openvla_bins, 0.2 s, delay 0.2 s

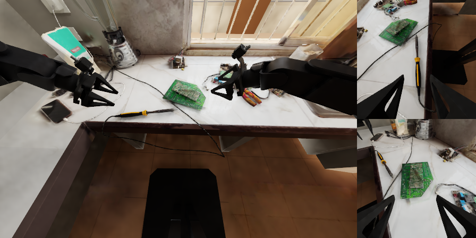R 158 -138 399, -71 -6 71, 51 -74 44, 88. L -245 -80 372, 72 29 63, 8 87 -49, 55. Base. Camera 402, -1 -51 -86

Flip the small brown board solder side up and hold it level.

done
